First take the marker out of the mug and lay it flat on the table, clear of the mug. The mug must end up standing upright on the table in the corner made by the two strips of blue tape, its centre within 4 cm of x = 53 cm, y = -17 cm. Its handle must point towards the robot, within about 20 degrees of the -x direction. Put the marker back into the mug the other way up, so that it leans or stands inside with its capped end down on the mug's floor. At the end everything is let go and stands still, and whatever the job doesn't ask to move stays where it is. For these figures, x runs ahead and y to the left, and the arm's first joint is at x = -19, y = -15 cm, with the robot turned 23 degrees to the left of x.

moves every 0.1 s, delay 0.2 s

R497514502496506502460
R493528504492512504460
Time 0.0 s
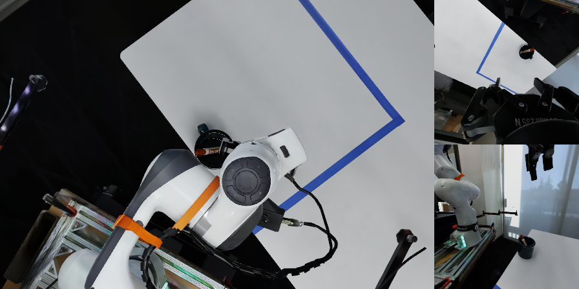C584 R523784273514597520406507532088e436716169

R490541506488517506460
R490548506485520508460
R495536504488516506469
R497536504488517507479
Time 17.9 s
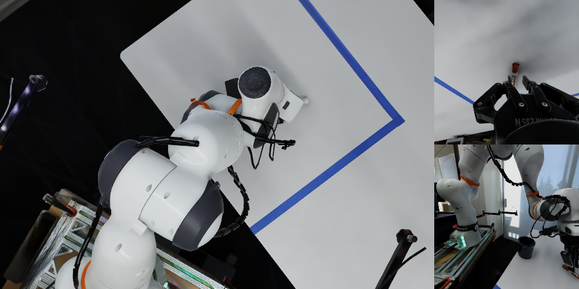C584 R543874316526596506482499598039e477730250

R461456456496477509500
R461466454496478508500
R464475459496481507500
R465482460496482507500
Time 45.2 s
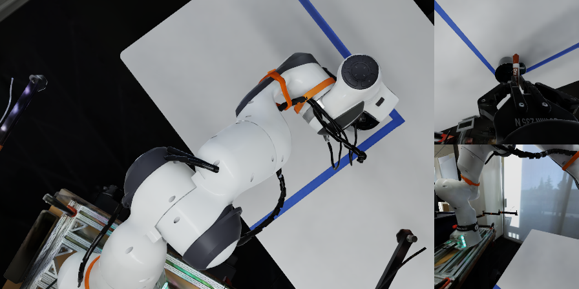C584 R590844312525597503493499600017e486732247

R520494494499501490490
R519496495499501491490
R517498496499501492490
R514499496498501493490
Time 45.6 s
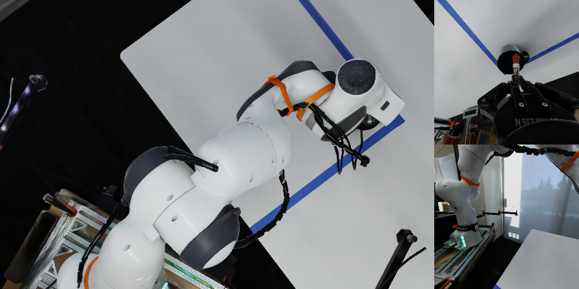C584 R597841310535593503494499600017e486732247

R512499497498501494490
R511499498499501494490
R511498499499500495490
R511498498499500495490
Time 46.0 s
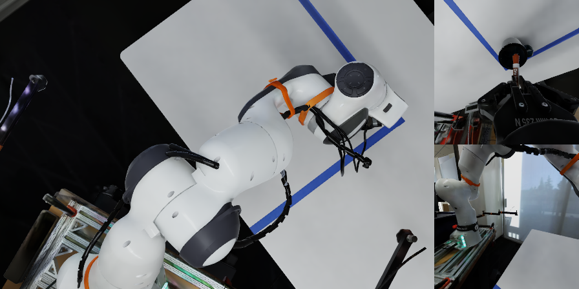C584 R601840309540591503495499600017e486733248

R510499498498500495490
R507499499498501496490
R505500500499501497490
R503500501
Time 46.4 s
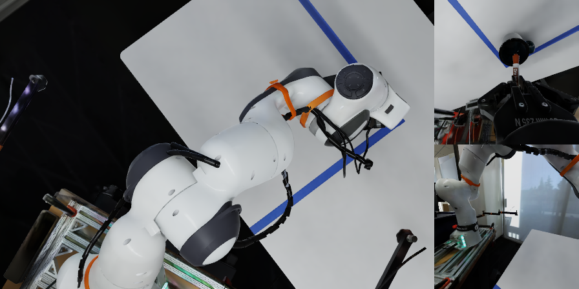C584 R604839308544590503495499600017e486733248

R503500501
R502500500
R502500500
hold
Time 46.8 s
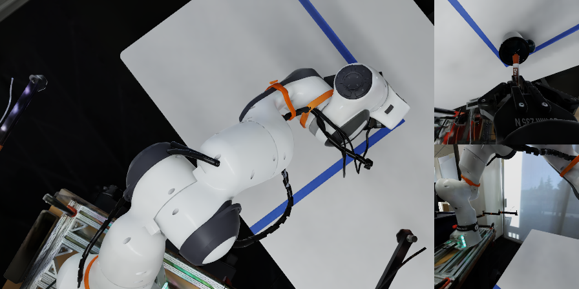C584 R604839308544590503495499600017e486734249

hold
hold
hold
hold
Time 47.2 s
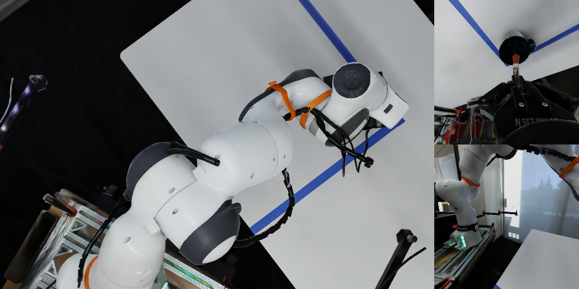C584 R605840308545589502496499600017e486734249

hold
R498514500
R496528501
R494542500
R492548500
R491545500
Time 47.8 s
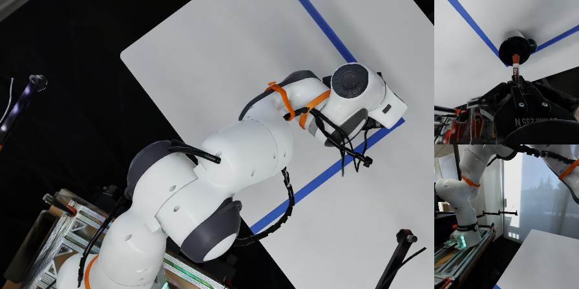C584 R605843308546589502496500600017e487735250

R493533501
R493525501
R494519501
R493516501
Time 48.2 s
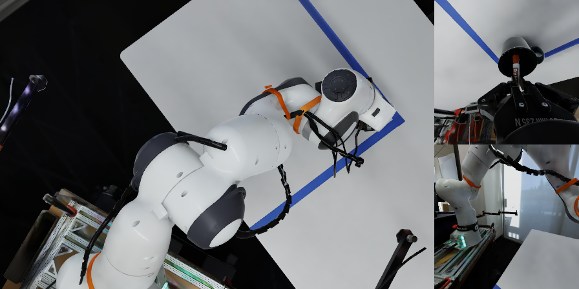C584 R603856308547588501495501600017e489741254

R493515501
R493514501
R494513501
R494512500
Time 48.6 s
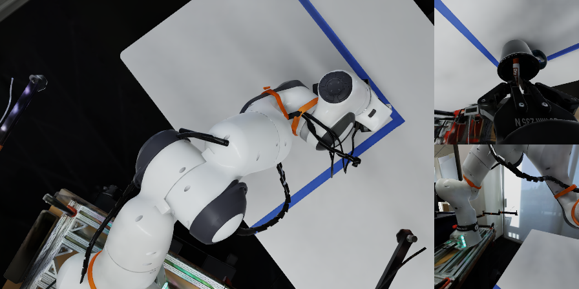C584 R603860308547588501495501600017e489743256

R494512500
R494511500
R494508501
R494506501
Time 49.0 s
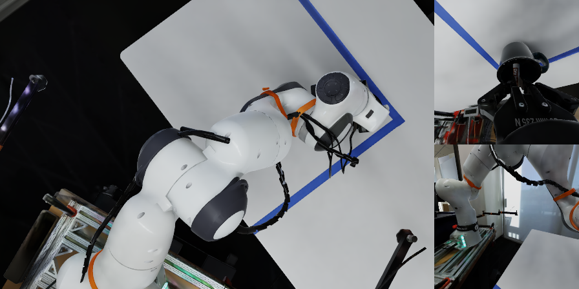C584 R602863308547588501495502600017e490745257

R495504500
R495503500
R495503500
R495503500
R496502500
R497501500
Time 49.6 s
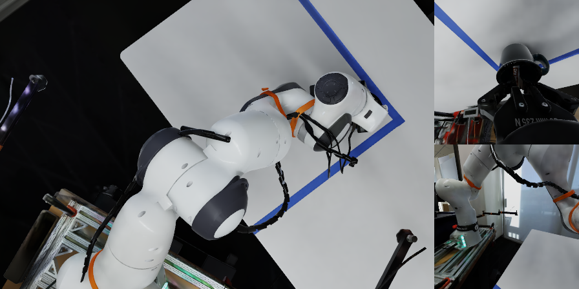C584 R602864308547588501495501600017e490745257

hold
hold
hold
R500498499
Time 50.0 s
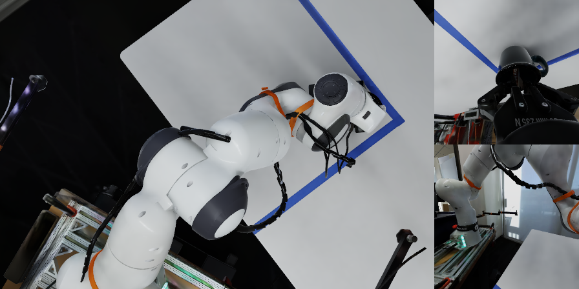C584 R601865308546589502497500600017e490745257

R499498499
R499498499
R499498499
R499498499
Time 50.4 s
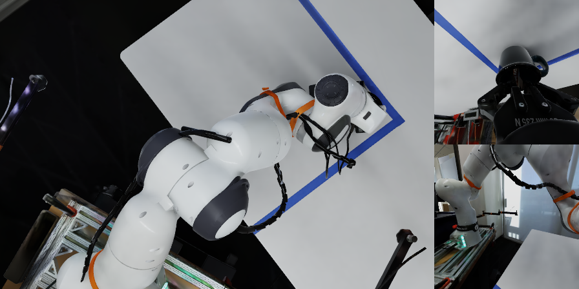C584 R601865308546589502496499600017e490745257

hold
hold
hold
hold
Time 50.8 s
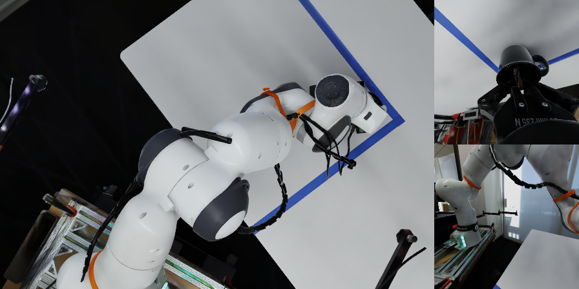C584 R601865308546589502496500600017e490745257

hold
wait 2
R500500500499500500516
R500500500499500500516
R500500500499500500516
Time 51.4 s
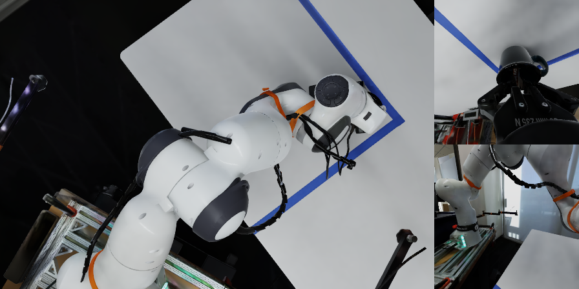C584 R601865308546589503496499600017e490745257

R500500500499500500508
hold
hold
hold
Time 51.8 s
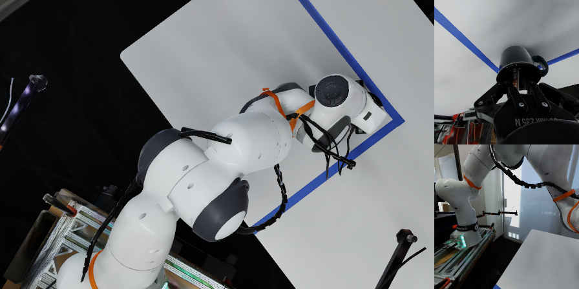C584 R601865308546589503496499600033e490745257

hold
hold
hold
hold
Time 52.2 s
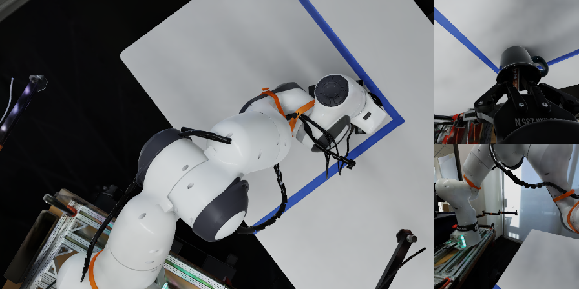C584 R600865308545589502495500600033e490745257

R496482499
R489465499
R485443499
R482429498
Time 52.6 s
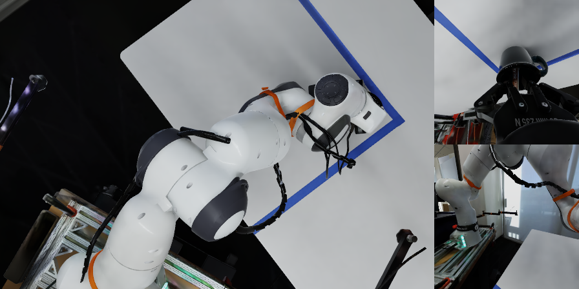C584 R600863308546589502495500600033e489743256

R483423495
R485424493
R488449492
R491474492
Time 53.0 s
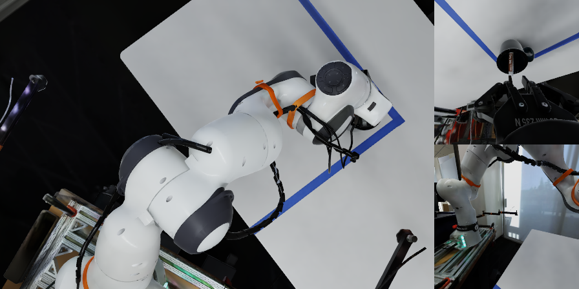C584 R598843310546589502496500600033e483734252

R494495493
R496506494
R498507497
R501502501
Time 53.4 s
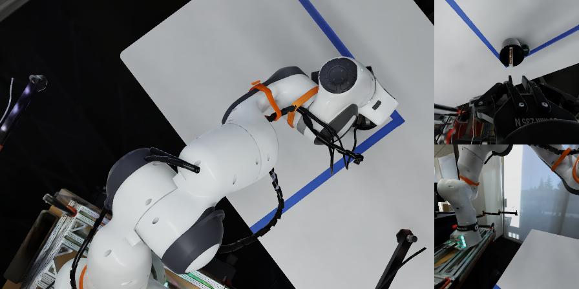C584 R596832308545589502496500600033e479728246

R504498504
R505497504
R504497503
R503498502
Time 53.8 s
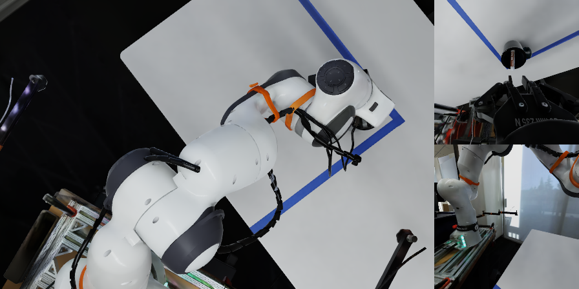C584 R595834307545589501495501600033e479727246

R502499501
R502500501
hold
hold
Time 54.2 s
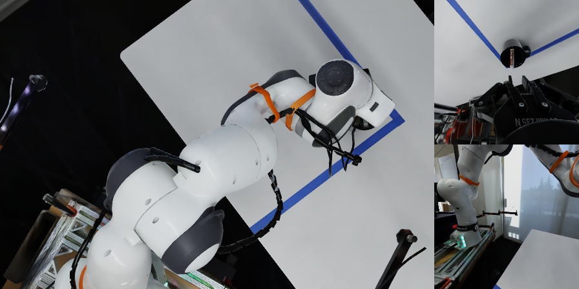C584 R595834308545589502495500600033e479727246

hold
R500508497500505505500
R499515492500510511500
R498523488501514516500
R498526489502516519500
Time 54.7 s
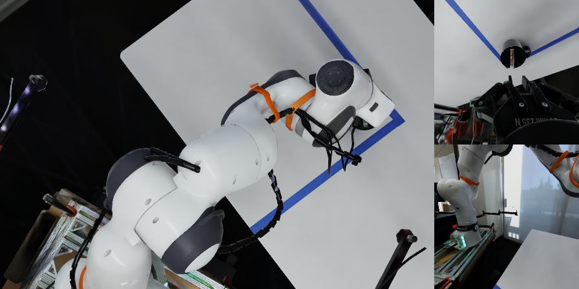C584 R595834307544590501497500600033e480728246

R498528490503516520500
R498529492504516521500
R497528494504515520500
R497525497505513518500
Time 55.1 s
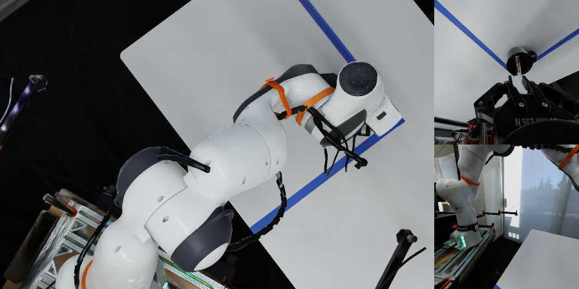C584 R594841301530595495514500599033e484730246

R497521500505511516500
R497514504504507512500
R496512505504506510500
R495510505505505509500
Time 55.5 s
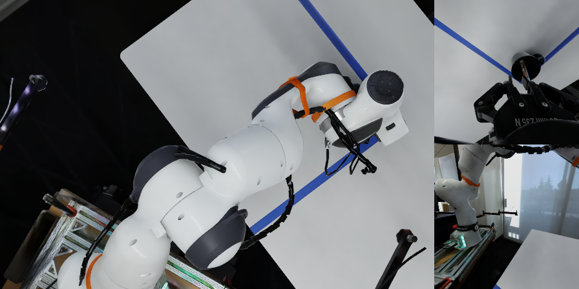C584 R594847298515599495528501596033e489734247

R494510504505506510500
R495510503505506510500
R496510503505506510500
R496510504505506510500
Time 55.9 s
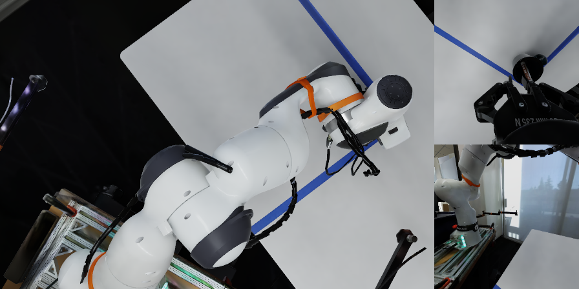C584 R594850297509599496533501595033e492736247

R496508505505504508500
R496505507504503506500
R496503508504502505500
R495501509503501505500
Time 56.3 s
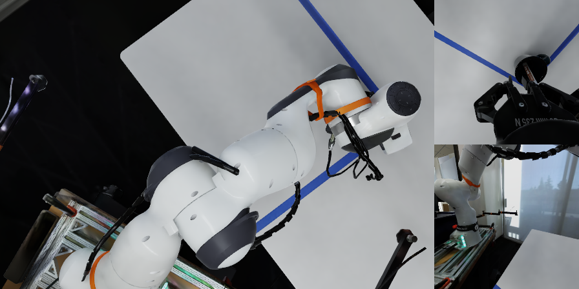C584 R594852295504600497537501593033e494738247

R495501509503501505500
R496501508503501505500
R498501506503500503500
R500501503
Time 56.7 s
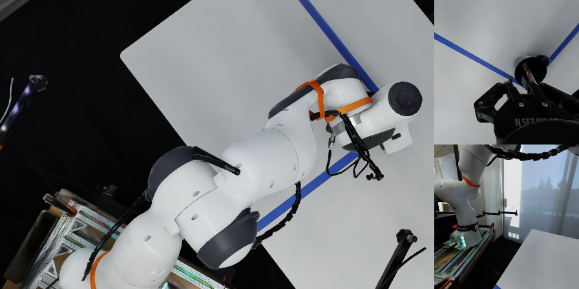C584 R593852296502600498538501593033e494738247

hold
hold
hold
hold
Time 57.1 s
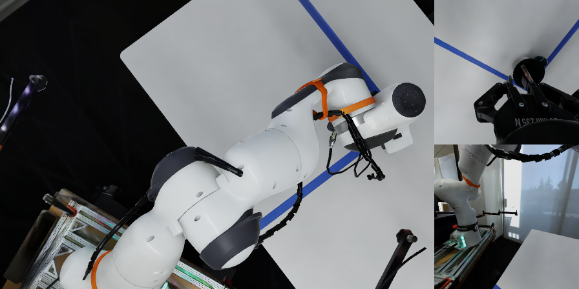C584 R593853297500600500539500592033e496739247

hold
hold
hold
R499511500
